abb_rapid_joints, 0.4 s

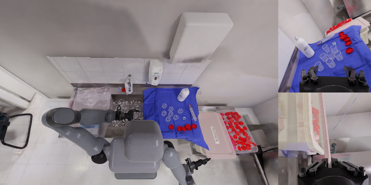R joints 73 -63 -145 52 2 0 65, -52 -784 230, 31 -95 -4, -6 -6 100, 10. L joints 87 61 -45 -140 -68 -24 -7, 291 -43 628, 18 -86 -48, -88 7 -46, 68. Camera -20 -11 1637, 47 -2 -88, 0 -100 2
T_ROB_R: MoveAbsJ [73.0,-62.7,-144.5,52.0,1.9,0.0,65.0], vmax, fine, tool0;
T_ROB_R: g_MoveTo 10.0;
T_ROB_L: MoveAbsJ [87.4,61.4,-45.2,-140.3,-68.1,-24.4,-7.1], vmax, fine, tool0;
T_ROB_L: g_MoveTo 67.8;

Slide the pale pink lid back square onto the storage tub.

T_ROB_R: MoveAbsJ [71.4,-64.4,-144.8,56.5,1.3,-2.9,66.9], vmax, fine, tool0;
T_ROB_R: g_MoveTo 0.0;
T_ROB_L: g_MoveTo 68.5;
